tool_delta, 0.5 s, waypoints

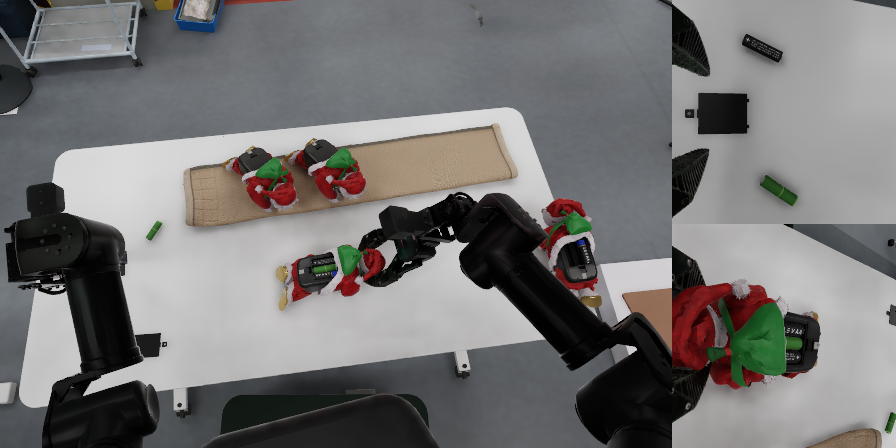R 68 861 288, -63 77 -14, -22 0 98, 48. L -479 874 297, -6 96 27, 98 1 20, 68. Camera 922, 1 91 41, 100 -1 0

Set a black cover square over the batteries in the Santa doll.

R500499502500499500457 L498501523500500499491
